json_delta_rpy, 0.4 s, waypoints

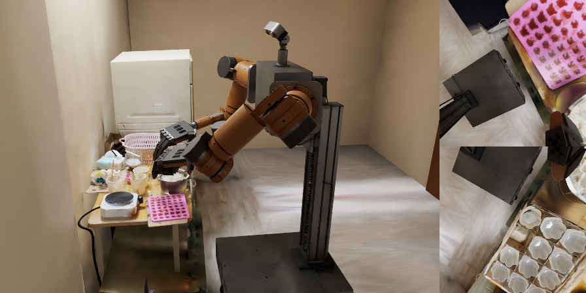R 504 -189 138, -10 2 -99, -97 22 10, 122, tips -94 -55 162, -157 -184 141, -133 -207 137, -37 -90 43, -19 -109 35. L 505 0 134, -21 -28 -94, 94 20 -27, 121, tips -94 56 162, -155 184 141, -131 206 138, -37 91 42, -18 109 35. Base. Head 0 49. Camera 534 1721 897, -12 -93 -34, -99 13 0

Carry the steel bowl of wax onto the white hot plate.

{"right": {"position": {"x": 0.0, "y": -0.2, "z": -0.3}, "rotation": {"roll": 0.0, "pitch": -0.1, "yaw": 0.0}, "grip": 0.80, "thumb": {"thumb_x": 0.0, "thumb_y": 0.5, "thumb_z": 0.3}, "index": {"index_x": 0.7, "index_y": 0.6, "index_z": 0.5}, "middle": {"middle_x": 0.7, "middle_y": 0.7, "middle_z": 0.6}, "little": {"little_x": -0.3, "little_y": -0.2, "little_z": -0.5}}, "left": {"position": {"x": 0.0, "y": -0.1, "z": -0.1}, "rotation": {"roll": 0.1, "pitch": 0.1, "yaw": 0.1}, "grip": 0.79, "thumb": {"thumb_x": 0.0, "thumb_y": -0.4, "thumb_z": 0.2}, "index": {"index_x": -0.1, "index_y": 0.1, "index_z": 0.0}, "middle": {"middle_x": 0.4, "middle_y": -0.4, "middle_z": 0.3}, "ring": {"ring_x": -0.3, "ring_y": 0.3, "ring_z": -0.4}, "little": {"little_x": -0.3, "little_y": 0.2, "little_z": -0.5}}, "base": {"forward": 20.3, "left": 1.9, "turn_left": -0.1}, "head": {"pan": 0.0, "tilt": -0.1}}
